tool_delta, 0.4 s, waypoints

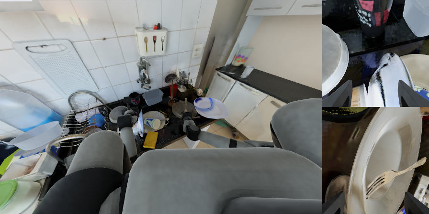R 167 567 445, 4 56 82, 3 -83 56, 59. L -219 482 440, -13 57 81, 99 -1 16, 45. Base. Camera 609, -3 72 70, 100 4 0

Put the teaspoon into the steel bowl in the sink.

R498500503500500500502 L500500500500500500501 B500500500
